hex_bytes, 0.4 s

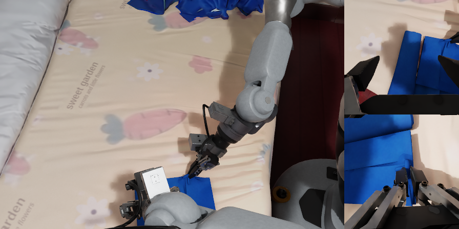R 53 964 578, -56 78 -27, -10 26 96, 9. L -62 840 442, -22 79 57, 94 0 35, 97. Camera 1005, 0 76 65, 100 0 0

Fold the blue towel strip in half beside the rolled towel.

8017F87F6800800800BFB805802800800800800000
